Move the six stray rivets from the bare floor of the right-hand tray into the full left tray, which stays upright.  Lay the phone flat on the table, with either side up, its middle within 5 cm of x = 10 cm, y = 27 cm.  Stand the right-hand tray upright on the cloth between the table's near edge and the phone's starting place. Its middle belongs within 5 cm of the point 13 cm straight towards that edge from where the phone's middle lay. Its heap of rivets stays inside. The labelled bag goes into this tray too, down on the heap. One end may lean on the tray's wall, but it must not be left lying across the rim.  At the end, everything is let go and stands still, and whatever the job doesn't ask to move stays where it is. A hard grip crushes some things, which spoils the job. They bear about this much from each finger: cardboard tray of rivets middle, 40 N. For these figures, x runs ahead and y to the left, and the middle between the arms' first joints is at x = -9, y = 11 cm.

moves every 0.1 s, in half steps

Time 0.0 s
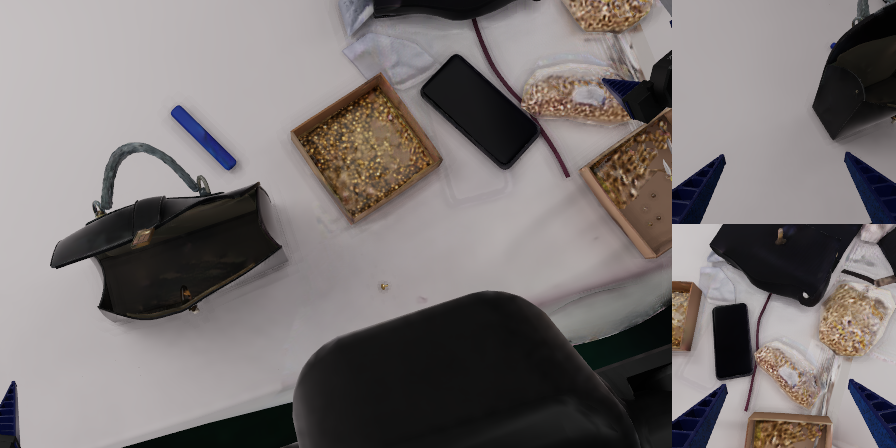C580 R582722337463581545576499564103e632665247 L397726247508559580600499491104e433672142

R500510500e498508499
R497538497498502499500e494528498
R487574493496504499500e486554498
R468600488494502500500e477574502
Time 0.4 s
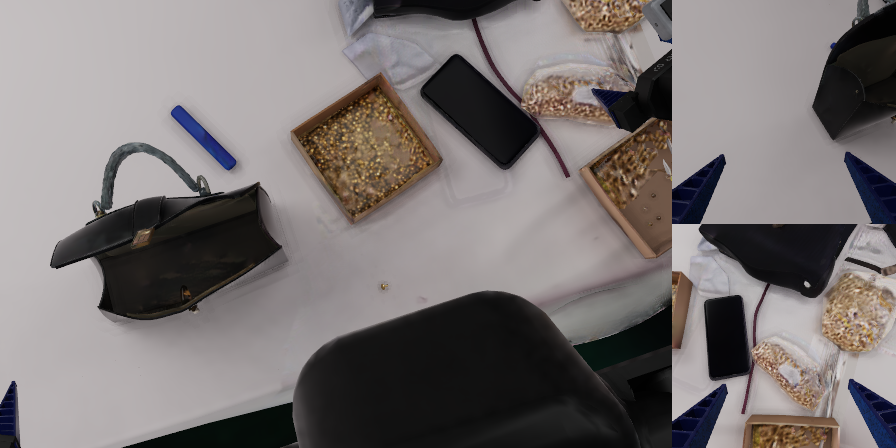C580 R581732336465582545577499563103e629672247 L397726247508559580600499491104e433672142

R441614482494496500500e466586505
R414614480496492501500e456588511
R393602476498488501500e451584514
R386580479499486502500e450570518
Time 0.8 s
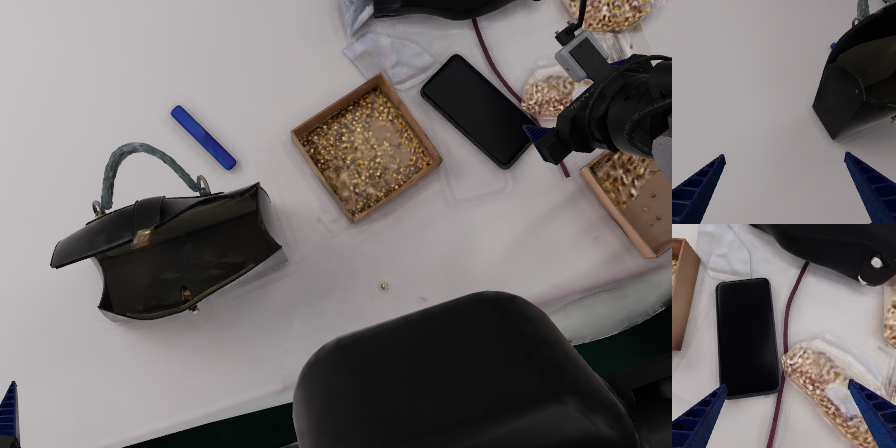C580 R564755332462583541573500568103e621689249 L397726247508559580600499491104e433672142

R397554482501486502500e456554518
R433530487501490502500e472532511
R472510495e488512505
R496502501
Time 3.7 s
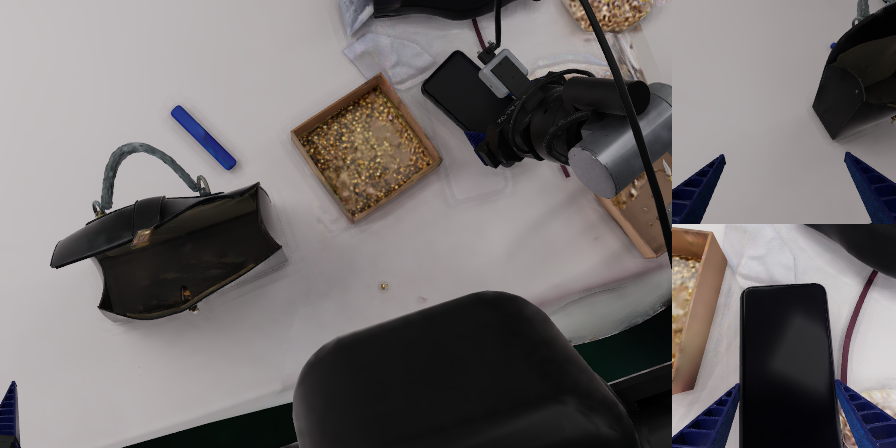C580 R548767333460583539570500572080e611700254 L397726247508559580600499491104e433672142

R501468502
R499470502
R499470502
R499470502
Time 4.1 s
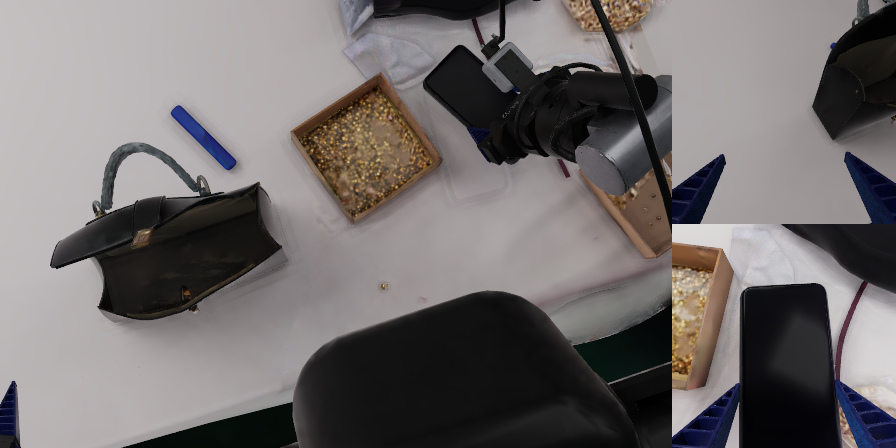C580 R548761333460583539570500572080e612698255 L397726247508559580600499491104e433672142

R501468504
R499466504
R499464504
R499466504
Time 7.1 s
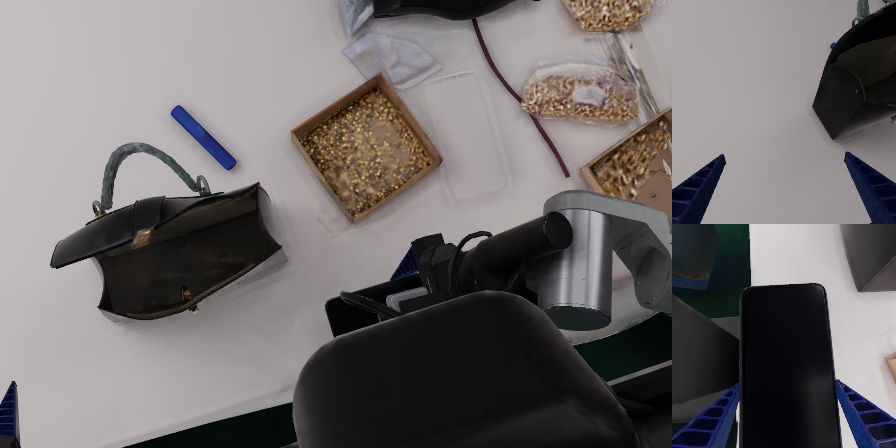C580 R517753265446582484472500596080e614695257 L397726247508559580600499491104e433672142

R468514498496504501490e474522514
R435526496493506502490e450538526
R408536487493506502490e428546539
R394542472495502503490e411546547
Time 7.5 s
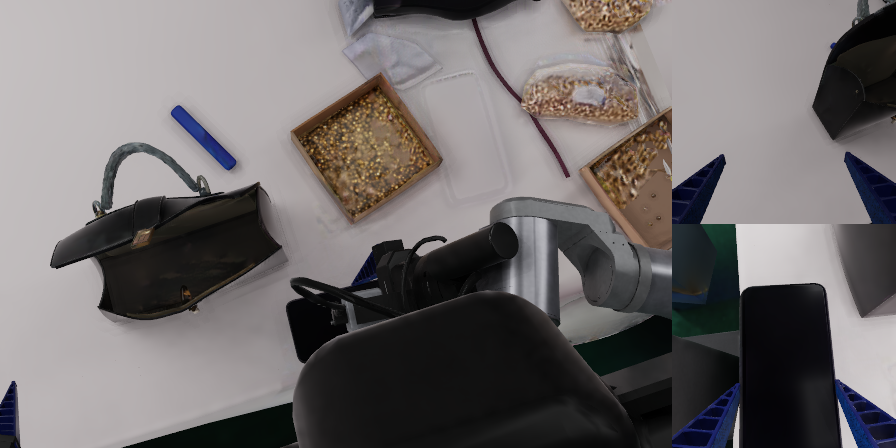C580 R501759263443581484477503597080e603702263 L397726247508559580600499491104e433672142

R391542459498494499490e401540549
R401540453501490496490e395530547
R417536456505490497490e405518541
R439532465509490498490e425508532
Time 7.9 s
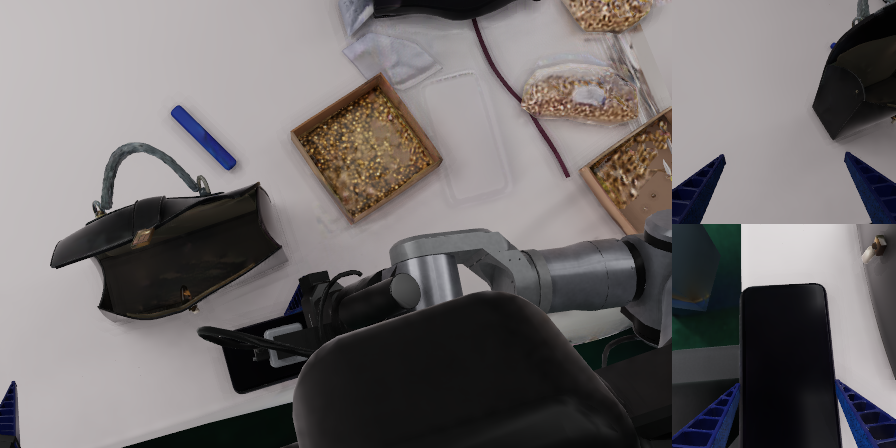C580 R482767254445582482472502596080e584708271 L397726247508559580600499491104e433672142

R466520479507492498490e452502518
R487508493e480500507
R498504499
hold
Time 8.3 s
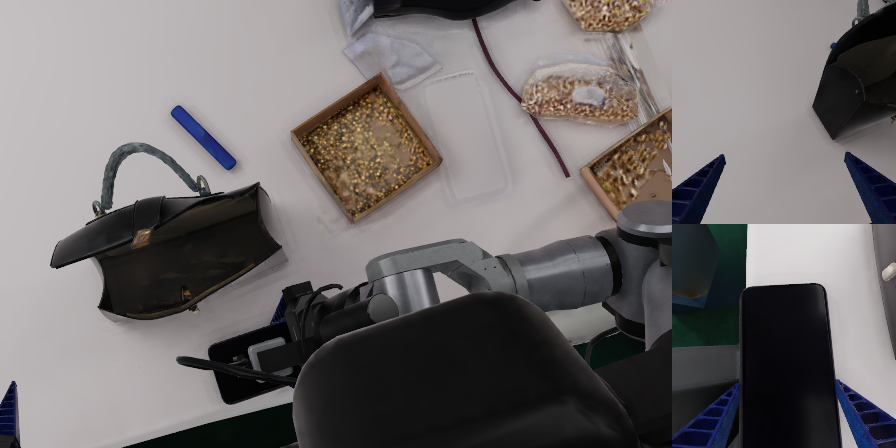C580 R479768252446582482469500595080e579708273 L397726247508559580600499491104e433672142

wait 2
R488504497
R477506492
R473506491
R475506493
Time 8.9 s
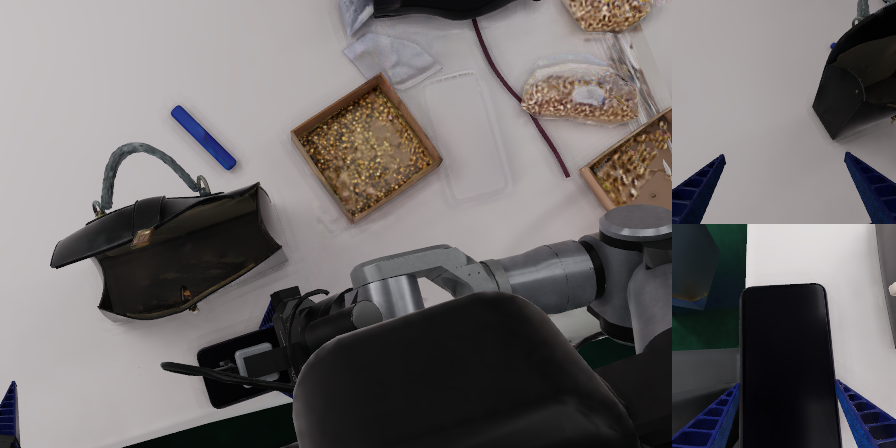C580 R475769251446582482469500595080e574710272 L397726247508559580600499491104e433672142

R483504495
R483504495
R477506494
R473506493
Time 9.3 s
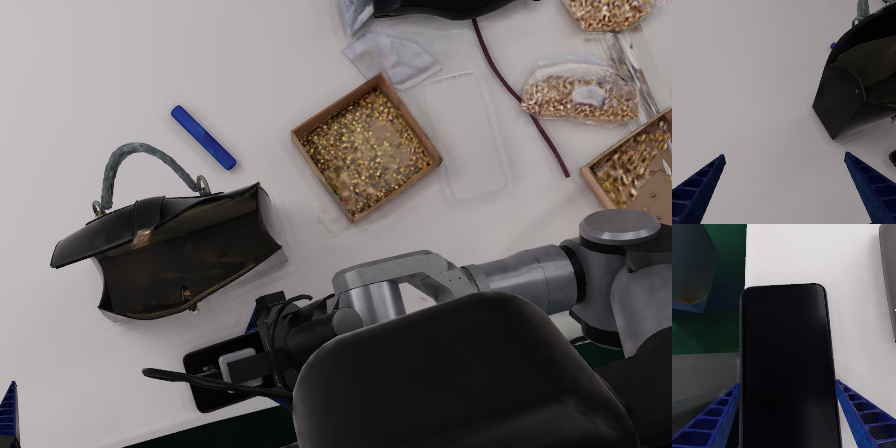C580 R470770249446582482469500595080e570711271 L397726247508559580600499491104e433672142

R475508493
R483504495
R492508498
R498514499
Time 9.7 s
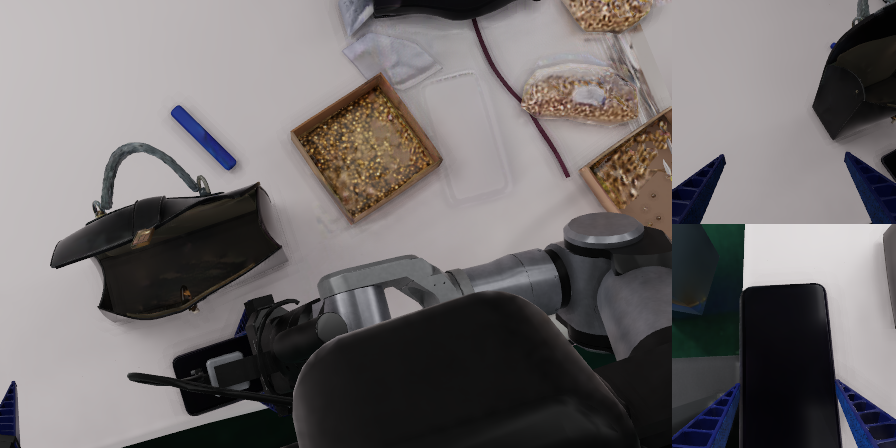C580 R467772249446582483469500595080e566711271 L397726247508559580600499491104e433672142

R500510500
hold
R501500498500500500518
R501500498500500500518
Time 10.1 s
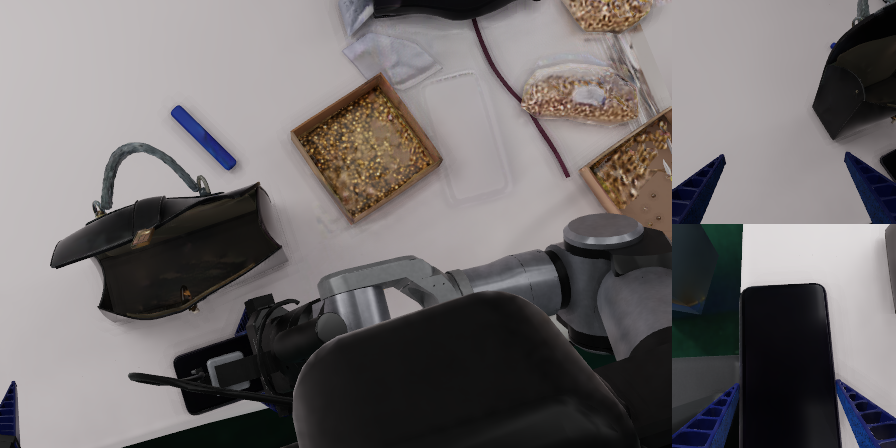C580 R467772249446583483469500595088e567711270 L397726247508559580600499491104e433672142

R500500500500500500515
hold
hold
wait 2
R504488501
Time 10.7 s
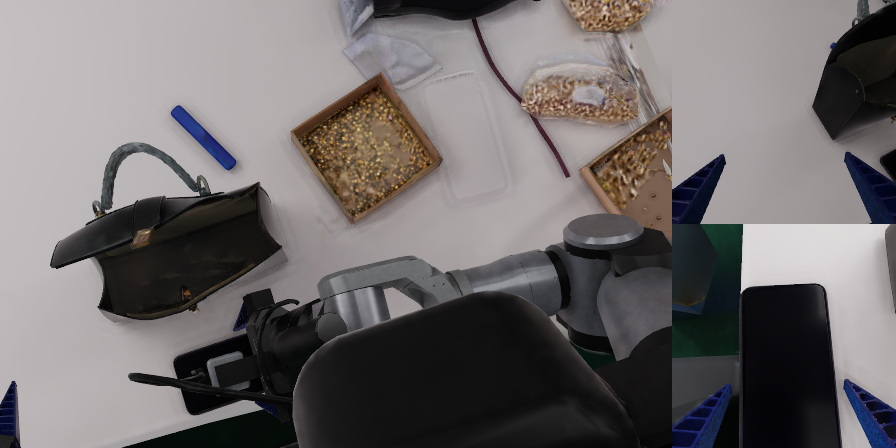C580 R467772249446583483469500595096e567711270 L397726247508559580600499491104e433672142

R506478502
R507472504
R507470504e503488519
R505472505e501488521
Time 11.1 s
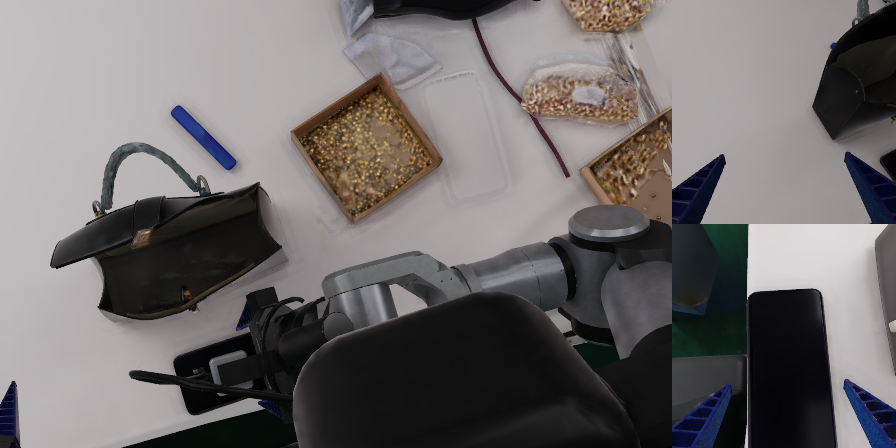C580 R469767249446582483470500595096e567710273 L397726247508559580600499491104e433672142

R507474504500498500460
R509474504500500500460
R507472506502502501460
R507472506500500500460
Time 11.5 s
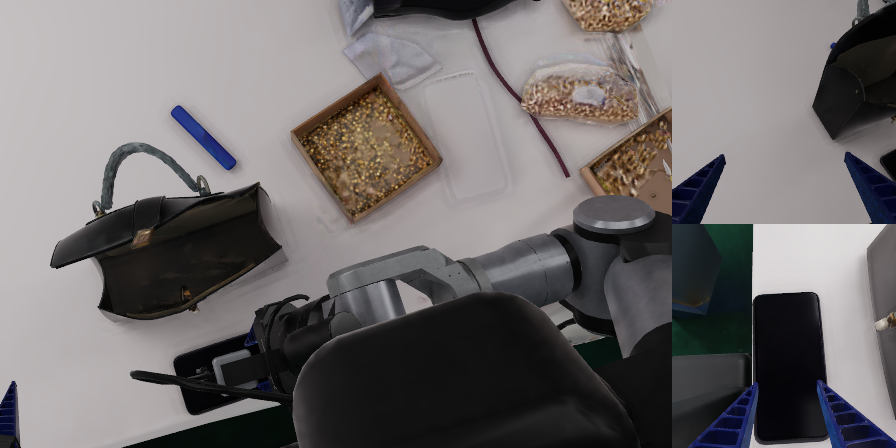C580 R470762249446583482469500595051e568709275 L397726247508559580600499491104e433672142

R503484505500500500469
R501494504502500501485
R499498502
hold
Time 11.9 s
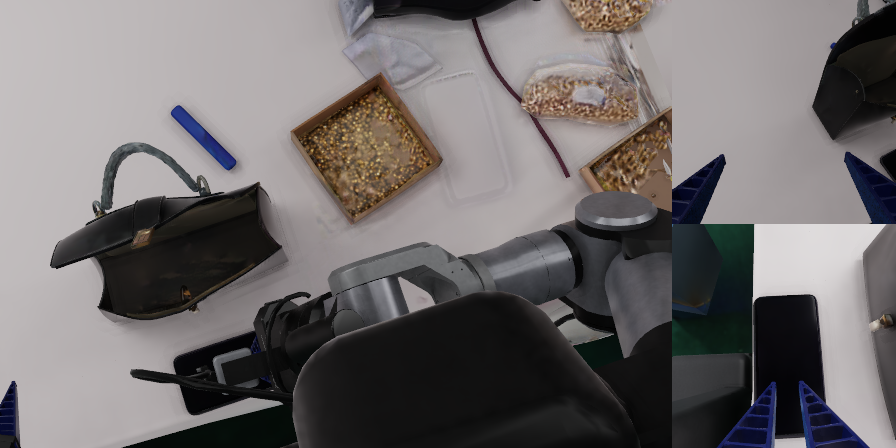C580 R471760249446582482469500595021e568708275 L397726247508559580600499491104e433672142

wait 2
R517500513499504498500e517502496
R563496537497512495500e565502482
R621492560498518493500e619498465
R665488566501518488500e648482448
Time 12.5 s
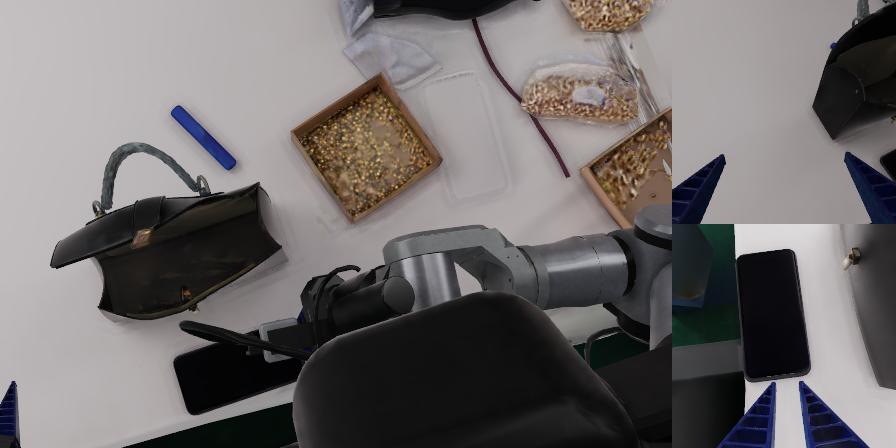C580 R489759259449585487477502597021e584707271 L397726247508559580600499491104e433672142

R682484554505514483500e646466439
R663482534506508483500e620456444
R606484515505504487500e576466464
R541492502503502495500e526486486
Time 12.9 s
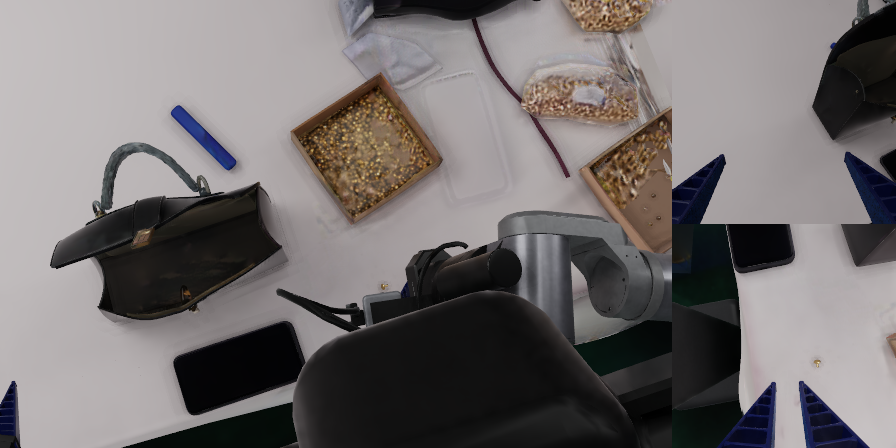C580 R516756265458591492483501599021e606701262 L397726247508559580600499491104e433672142

R504496499
hold
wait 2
R503500503498502499500e503498497
R512504516496512499500e509498488
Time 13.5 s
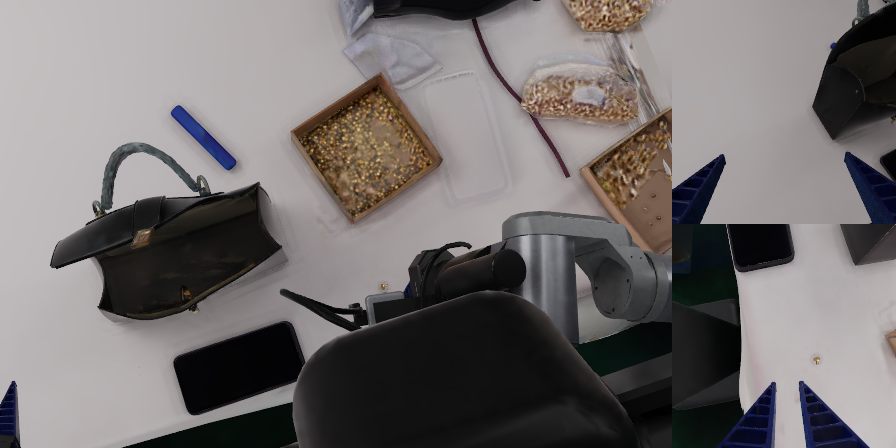C580 R517756265458591493483500599021e606700261 L397726247508559580600499491104e433672142

R528508536497524497500e519494476
R547512551495536495500e527490466
R566514563493544494500e532486455
R588516568494552492500e537482446
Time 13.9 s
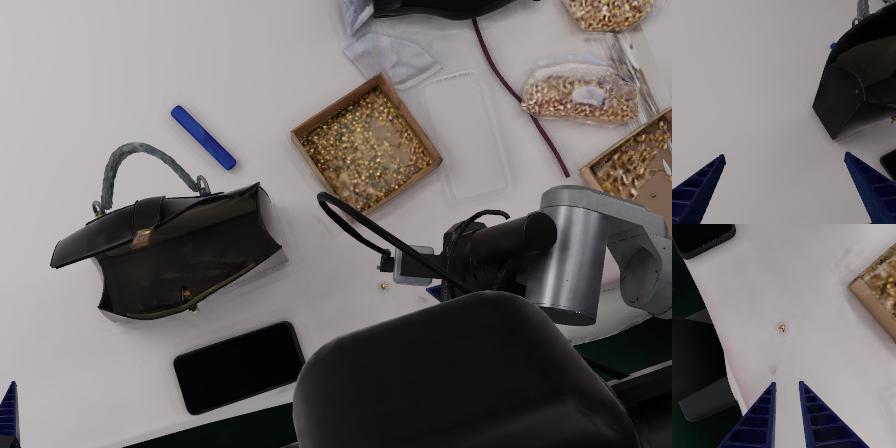C580 R528758277460592501512505599021e612698253 L397726247508559580600499491104e433672142

R607516571494558490500e540476442
R625514568497558489500e538470440
R642510566498558485500e536466439
R651502556498558485500e534462443
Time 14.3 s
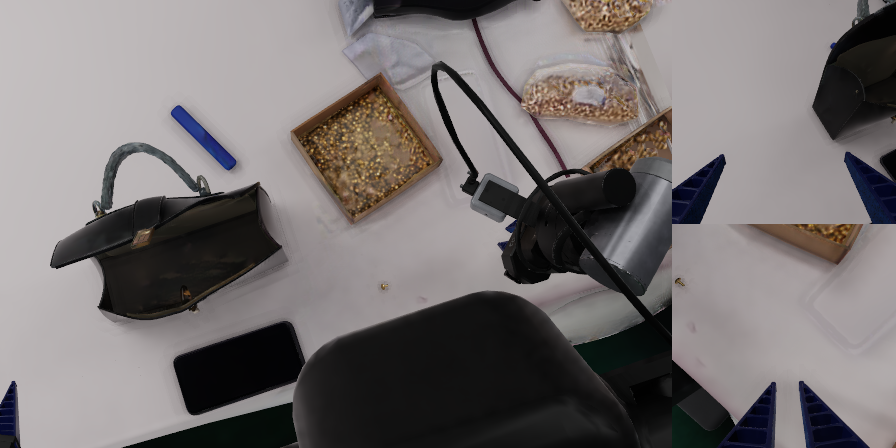C580 R550760289469594511547505588021e619693242 L397726247508559580600499491104e433672142

R653494546502554486500e531458444
R646488534504548486500e528456449
R634482525502542486500e523460459
R613480517504534486500e516466469
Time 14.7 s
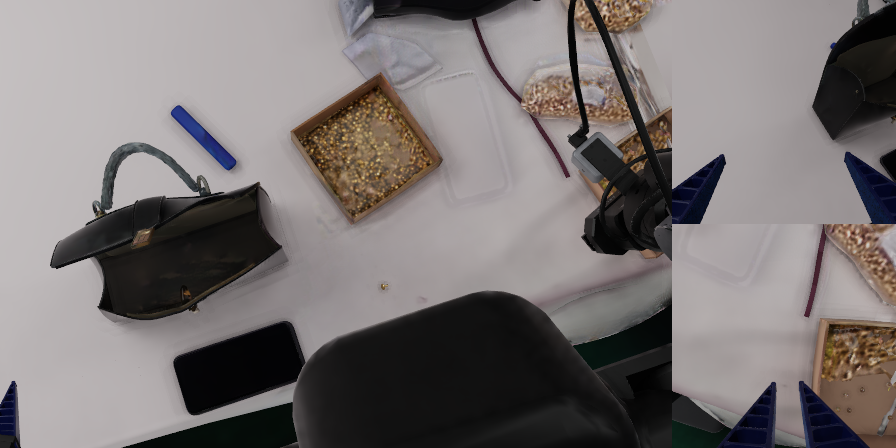C580 R580758297484597521575498566021e625684232 L397726247508559580600499491104e433672142

R586482512503524490500e512472476
R550490505502514494500e507484487
R522496504501506498500e502494494
R506500502
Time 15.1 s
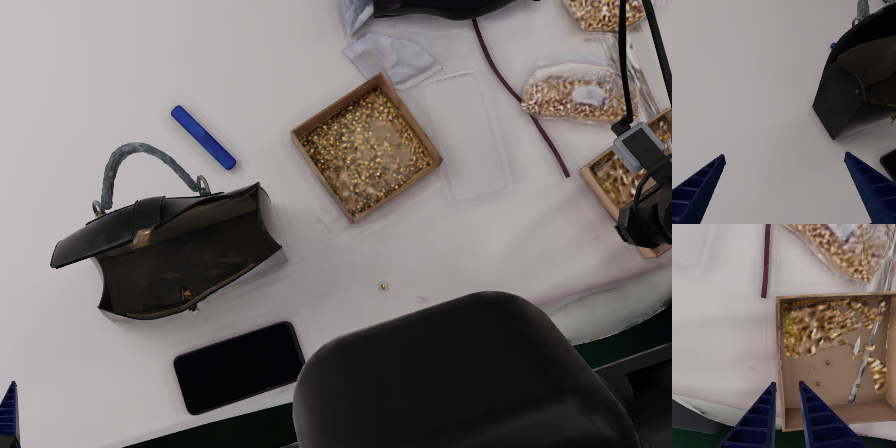C580 R592755299491597524582494556021e627681229 L397726247508559580600499491104e433672142

hold
hold
hold
R495510503
R491522504
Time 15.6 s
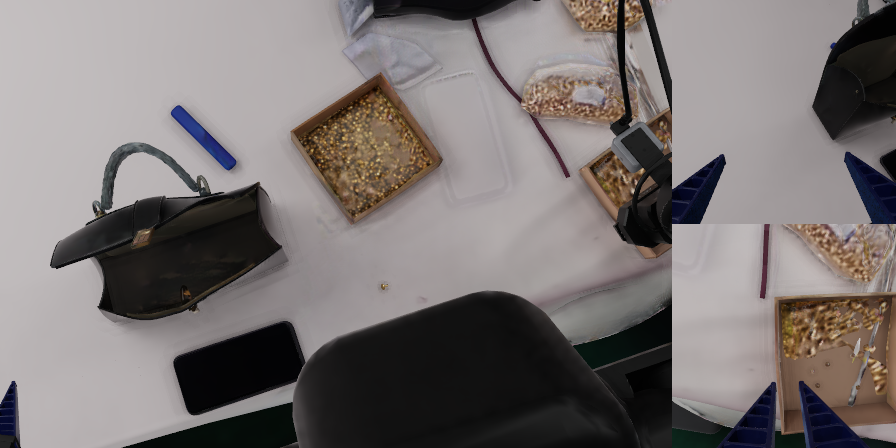C580 R591757299492597524582493556021e626681229 L397726247508559580600499491104e433672142

R488526505
R490526506
R488526505
R491522504
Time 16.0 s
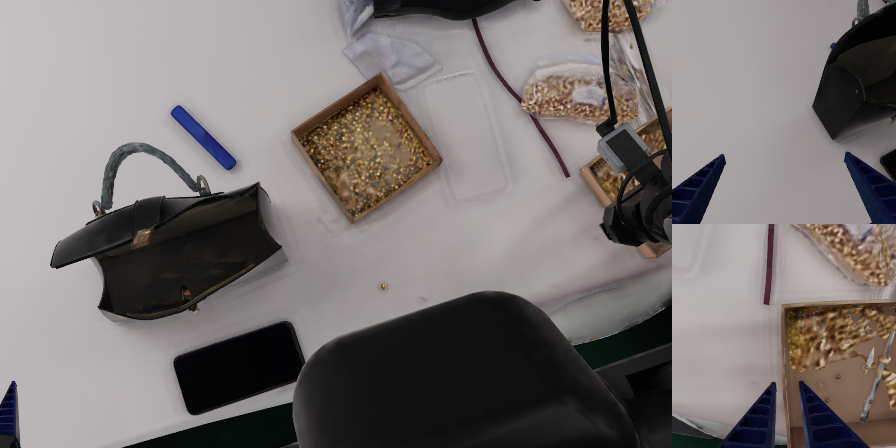C580 R589761300492597524582493556021e625684231 L397726247508559580600499491104e433672142

R496524501
R500528500
R500530500
R500528500
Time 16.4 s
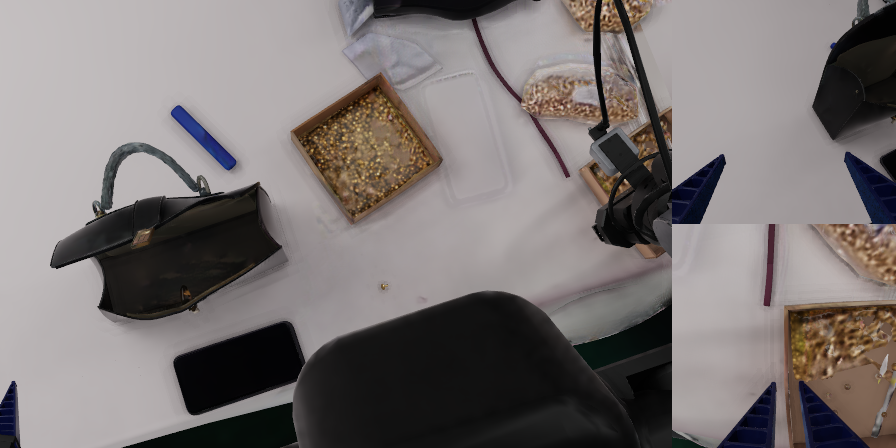C580 R589767300491597524582494556021e623687231 L397726247508559580600499491104e433672142

R500524500
R500514500
R500504500
R500500500501500498492
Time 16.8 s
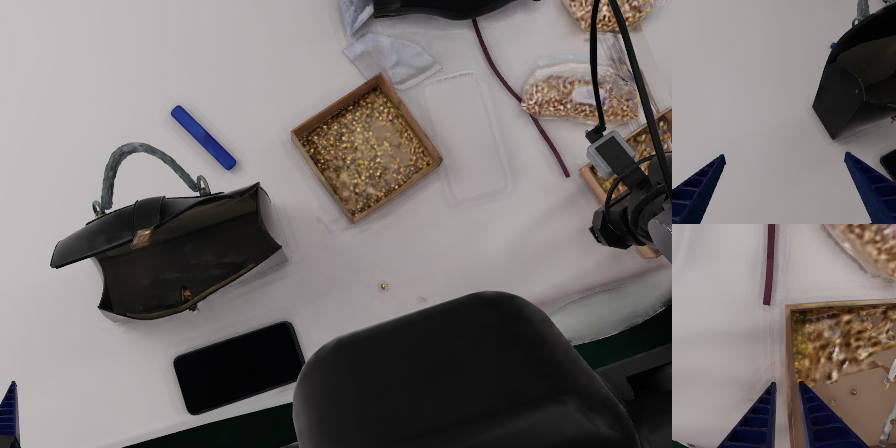C580 R589770300491597523582494556021e623688230 L397726247508559580600499491104e433672142

R500500500501500498492
R498500499500498500488
R498500499500500500490
R500500500500500500493
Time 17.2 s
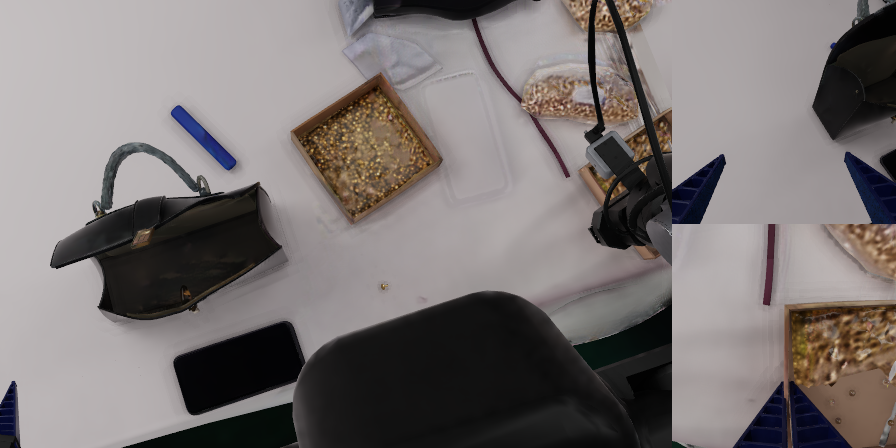C580 R589770300492597524582493556005e623688231 L397726247508559580600499491104e433672142

R500500500500500500495
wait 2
R500488500
R500476500
R501470502
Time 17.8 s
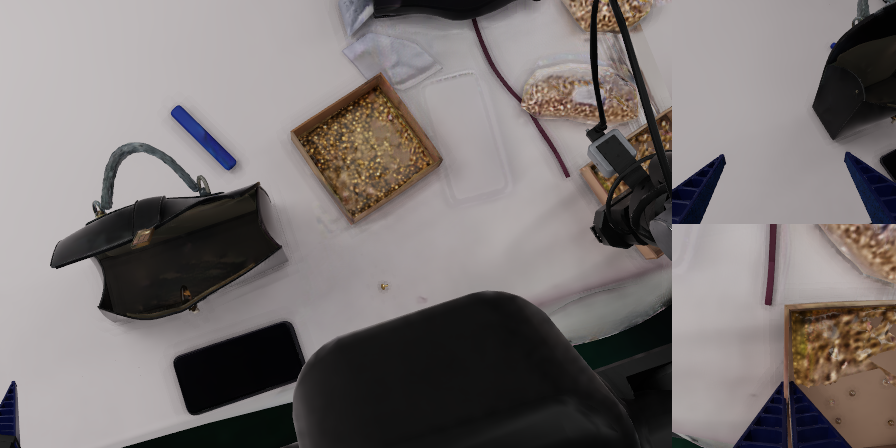C580 R589767300492597523582493556005e623687231 L397726247508559580600499491104e433672142

R501470502
R501470502
R501470502
R500474500
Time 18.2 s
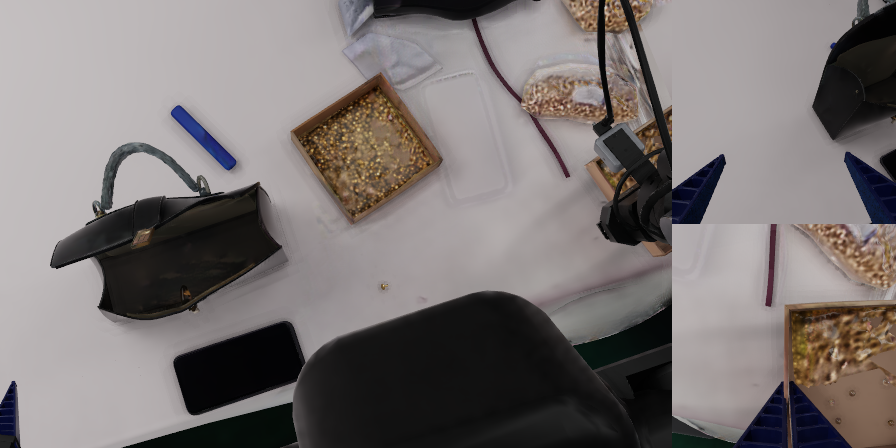C580 R589762300492597523582494556005e625685231 L397726247508559580600499491104e433672142

R500474500
R502472501
R501470502
R501470502
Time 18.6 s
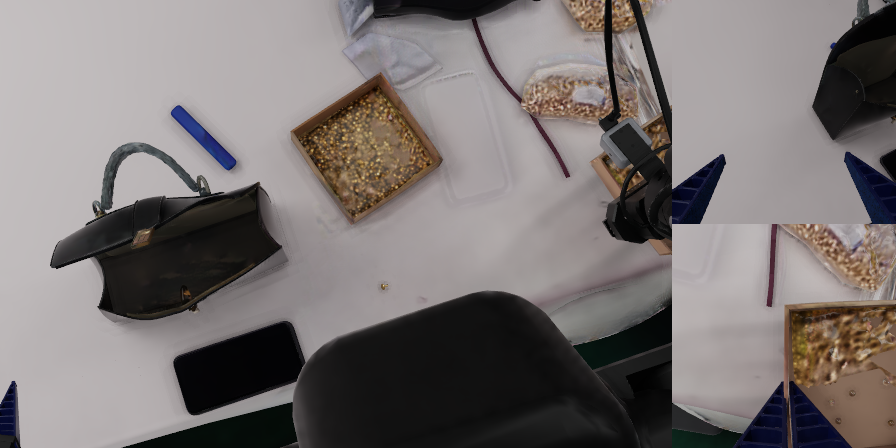C580 R589755300492597523582494556005e626682232 L397726247508559580600499491104e433672142

R501470502
R501470502
R500474500
R502486501
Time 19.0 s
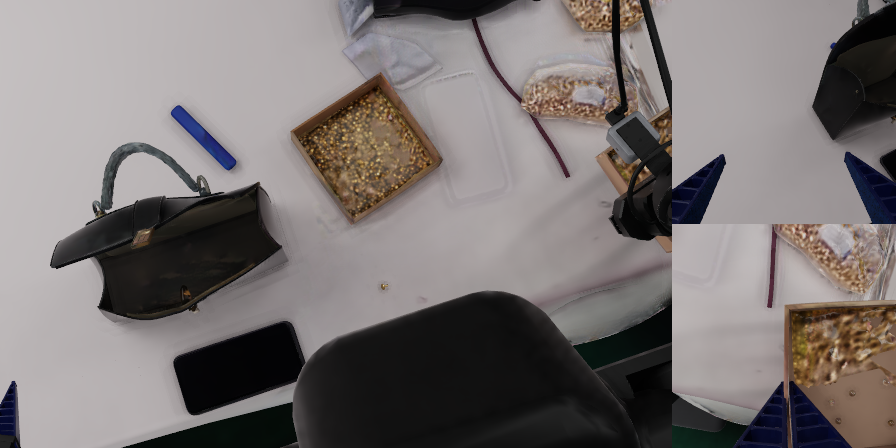C580 R589750300492597523582493556005e627681233 L397726247508559580600499491104e433672142

R502494501
hold
hold
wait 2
R494502500e499502502
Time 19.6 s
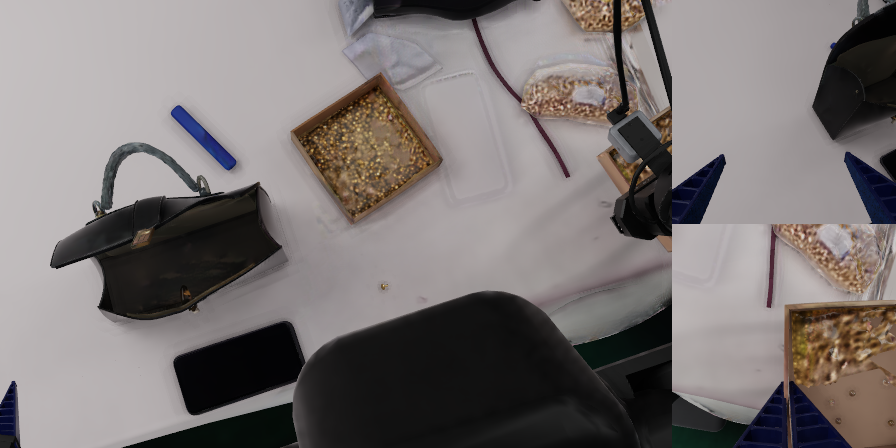C580 R589750300492597524582493556005e627681233 L397726247508559580600499491104e433672142

R477504500499502504496e496508509
R456508501496504507496e492518523
R436510498496508509496e487526536
R420512498493508511496e484530545
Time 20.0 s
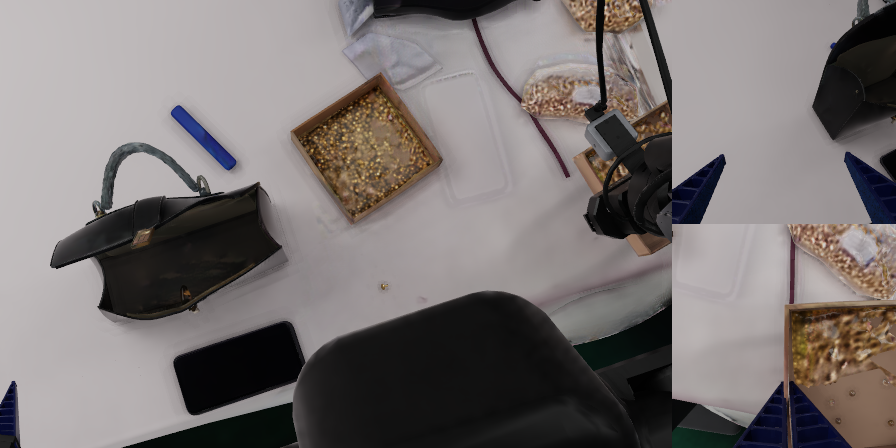C580 R581751300489597522585498552005e626683237 L397726247508559580600499491104e433672142

R406510494493508511496e479532558
R403506493494508509496e473530565
R402502487492506506496e469528572
R406500488493508502496e463524577
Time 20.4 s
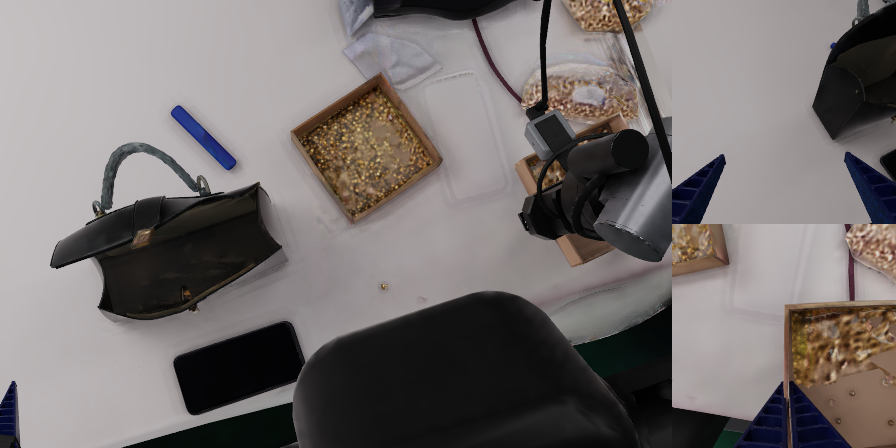C580 R560753297485598516589506544005e619690252 L397726247508559580600499491104e433672142

R412496488496508499496e458518580
R421492486499506498496e457510578
R435490487502504494496e458502576
R449490491504506493496e457496571
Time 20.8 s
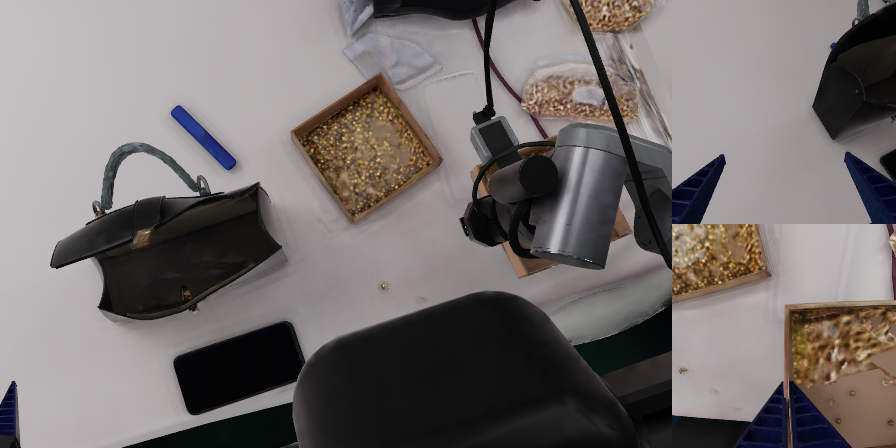C580 R545752294489598516593504537005e611692268 L397726247508559580600499491104e433672142

R460488494508506492496e458492566
R471488499509506490496e460488558
R477490500508504492496e464486551
R486490505510504494496e471486540
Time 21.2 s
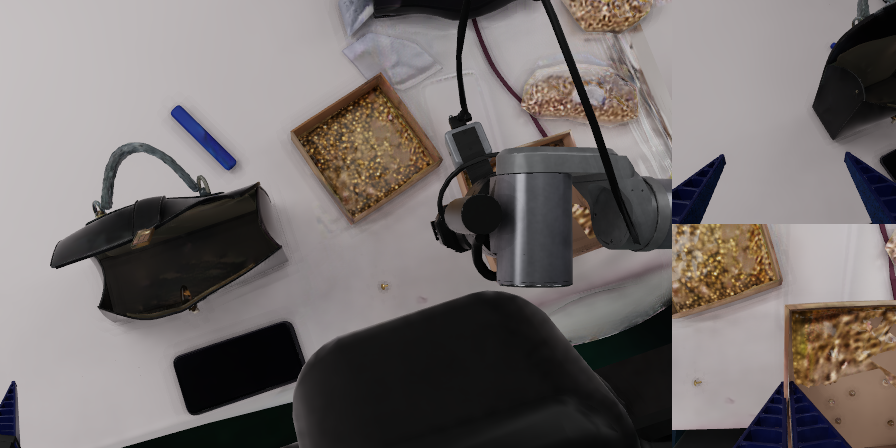C580 R540749294496597522595496532005e603689279 L397726247508559580600499491104e433672142

R493492502508502494496e480488528
R497496503505500495496e485492519
R496498501e494498507
hold
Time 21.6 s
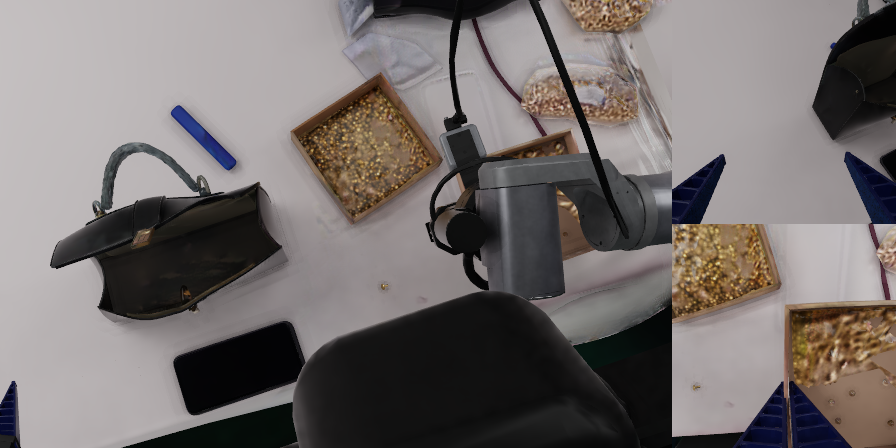C580 R539749294499597525595493531005e601688282 L397726247508559580600499491104e433672142

hold
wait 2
R495524503499502502496e502508492
R493582504e504524476
R505628497e506536462
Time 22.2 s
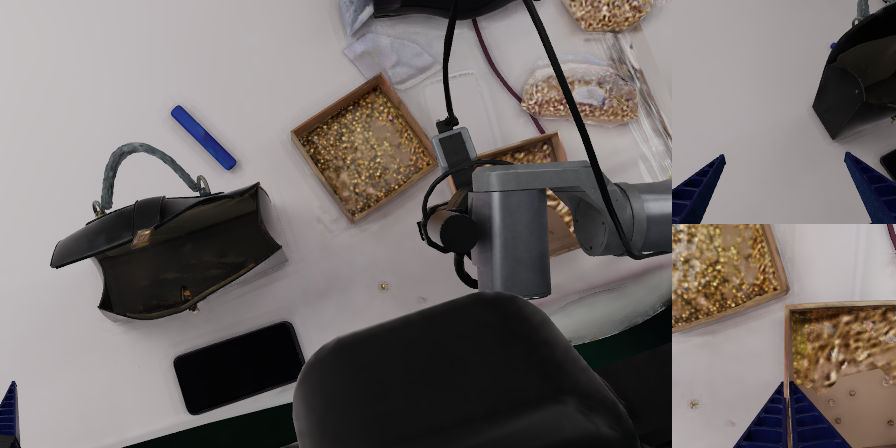C580 R537755296497596527595495531005e601690280 L397726247508559580600499491104e433672142

R516612488497500495496e505528466
R513554489e502514484
R503512497
hold
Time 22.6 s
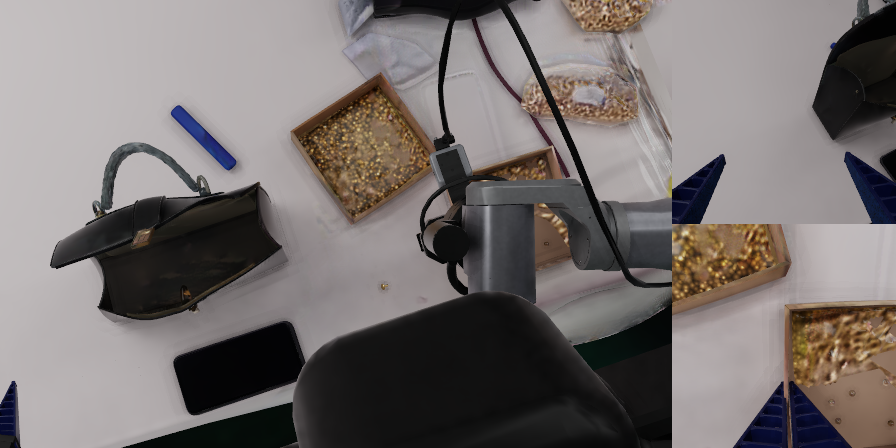C580 R539769294499597526595493531005e601694276 L397726247508559580600499491104e433672142

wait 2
R502504501
R502504501
R500502500498500499514
R500502500500500500512
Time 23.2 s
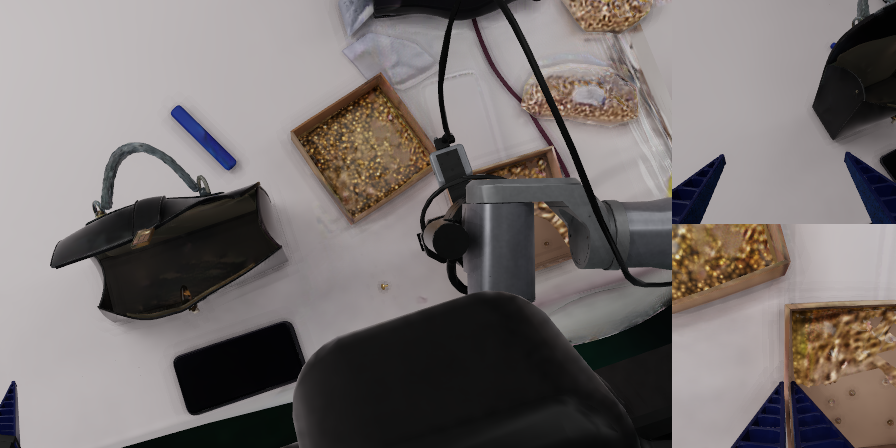C580 R539770294499597525595493531007e601694276 L397726247508559580600499491104e433672142

R500500500500500500508
hold
hold
hold
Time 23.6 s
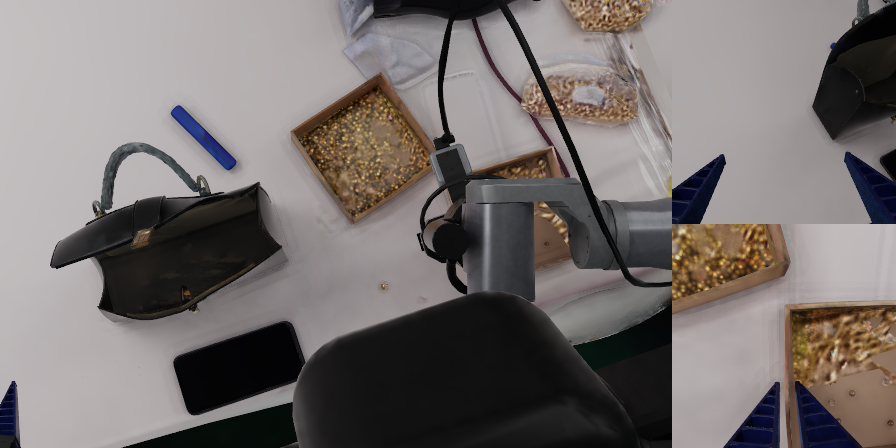C580 R539770294499597525595493531015e601694277 L397726247508559580600499491104e433672142

R500488500
R500476500
R499470504e503476521
R499470502e502472525
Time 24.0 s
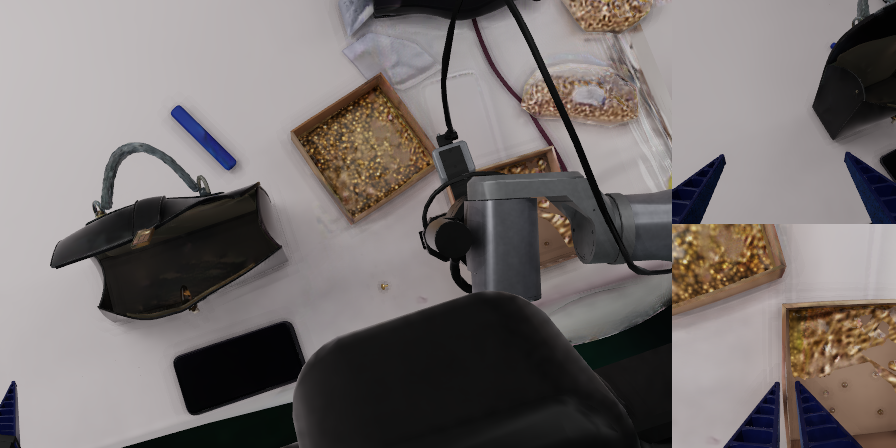C580 R539766294499597525595493530015e602692278 L397726247508559580600499491104e433672142

R498470501
R498470501
R499470504
R499482502e501474519
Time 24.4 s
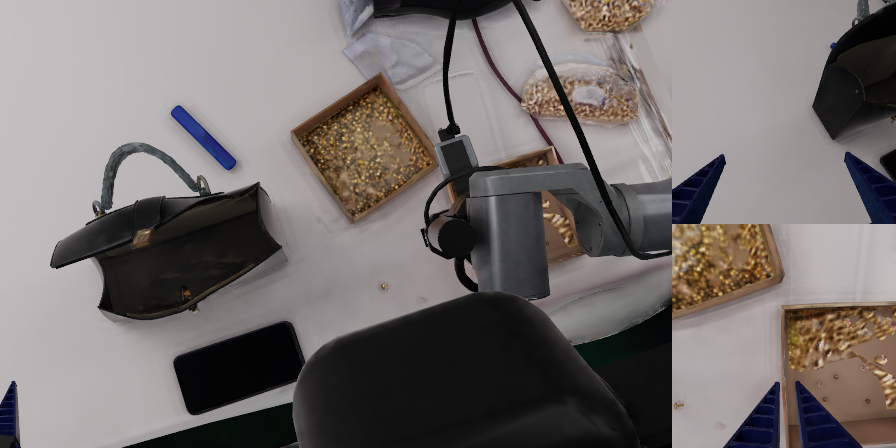C580 R539760294499597525595493530015e602688281 L397726247508559580600499491104e433672142

R499494502e500480516
hold
hold
hold
R507502498498498499500e507498496
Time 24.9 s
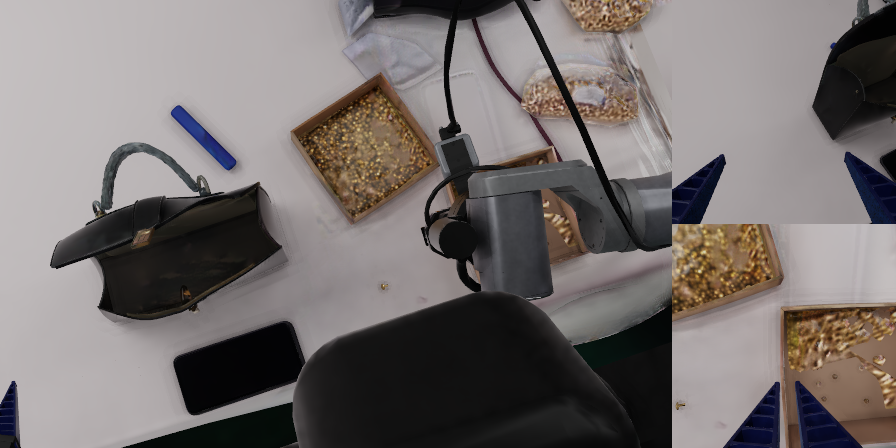C580 R539759295499597525595493531015e603686282 L397726247508559580600499491104e433672142

R531506492490498497500e527492482
R560510485482500497500e551486464
R583510484478500496500e566476451
R593504485478500498500e568466445
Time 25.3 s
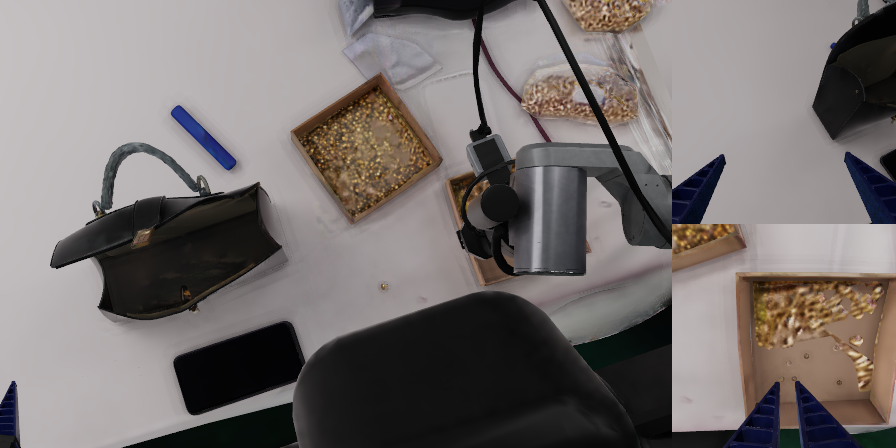C580 R552761291500599511594496535015e612682276 L397726247508559580600499491104e433672142

R592496487480498499500e564458446
R584492489484498500500e553454454
R564490494489498501500e538460464
R540492498e522474479
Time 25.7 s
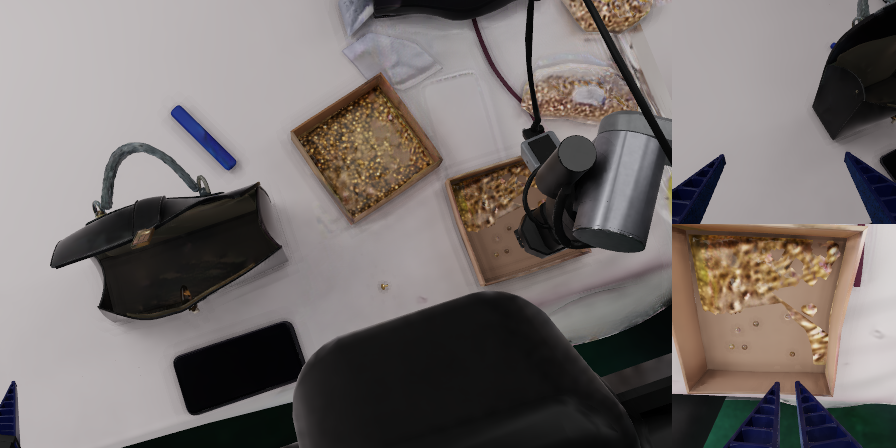C580 R567759289499600501593500538015e622674267 L397726247508559580600499491104e433672142

R516498500e508490492
R504500499
hold
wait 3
R498528501e494520498
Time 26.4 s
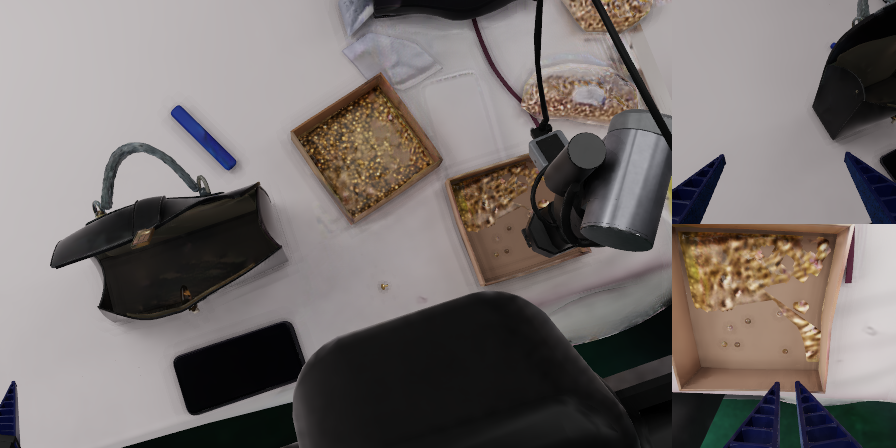C580 R568760289499600501593500537015e623673266 L397726247508559580600499491104e433672142

R498580501e484552490
R502592494e481556487
R505550489e489528493
R503512497
